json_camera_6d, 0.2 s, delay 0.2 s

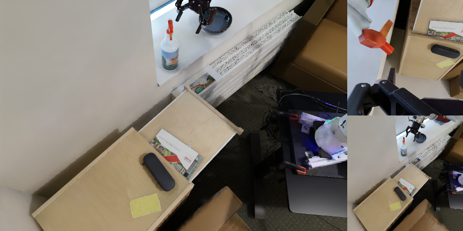R 48 -329 884, -42 76 49, 80 57 -19, 89. Camera 1050, 1 -43 -90
{"arm": {"position": [0.048, -0.329, 0.884], "rotation": [0.421, -0.315, 0.850, 0.802, 0.567, -0.187], "gripper": 0.089}}

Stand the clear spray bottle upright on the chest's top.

{"arm": {"position": [0.051, -0.383, 0.927], "rotation": [0.513, -0.117, 0.850, 0.664, 0.681, -0.307], "gripper": 0.090}}
